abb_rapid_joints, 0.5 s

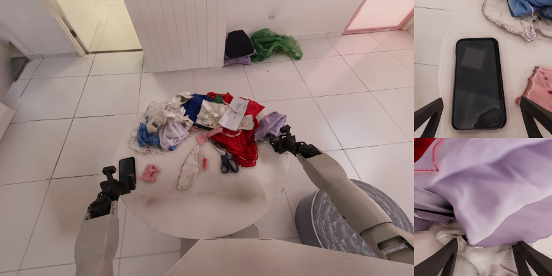R joints -2 -36 23 77 -26 -18 14, 589 -302 20, 69 33 -64, 43 -90 0, 61. L joints -32 13 20 -105 19 33 5, 368 472 62, 69 14 -71, 20 -98 0, 89. Torso joints -275. Base. Head 0 62. Camera 162 60 845, 47 2 -88, 0 -100 -2
T_ROB_R: MoveAbsJ [-1.8,-35.6,22.6,77.5,-26.1,-17.6,14.2], vmax, fine, tool0;
T_ROB_R: g_MoveTo 61.0;
T_ROB_L: MoveAbsJ [-32.2,13.4,20.0,-104.9,18.6,32.9,4.7], vmax, fine, tool0;
T_ROB_L: g_MoveTo 88.7;
Set_torso [-275.0];
Set_base [0.0,0.0,0.0];
Set_head [0.0,61.9];

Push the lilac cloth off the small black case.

T_ROB_R: MoveAbsJ [-2.8,-35.0,23.0,76.6,-25.8,-17.7,14.3], vmax, fine, tool0;
T_ROB_R: g_MoveTo 62.5;
T_ROB_L: g_MoveTo 89.7;
